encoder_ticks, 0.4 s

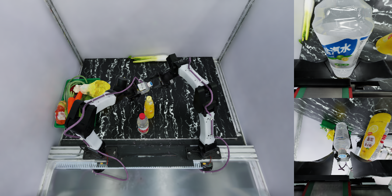R joints 20 123 108 -58 -49 88, 381 -2 184, -8 77 -63, -88 -35 -32, 57. L joints -24 95 54 0 22 44, 379 98 90, 50 -62 -61, -87 -35 -36, 55. Camera -176 9 958, 51 2 -86, 0 -100 -2
2277,3449,3280,1386,1488,3053,57,1777,3125,2658,2050,2296,2551,55

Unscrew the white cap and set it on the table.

2282,3423,3258,1408,1503,3064,38,1777,3125,2658,2050,2296,2551,44
